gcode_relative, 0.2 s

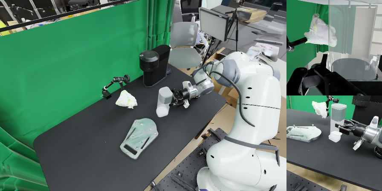R 491 -135 134, 26 97 0, -97 26 0, 80. Camera 113 345 879, 52 -39 -76, -60 -80 0

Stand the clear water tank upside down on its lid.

G91 G1 X-0.2 Y-0.3 Z-2.7 A0.0 B0.0 C0.0 S40.3
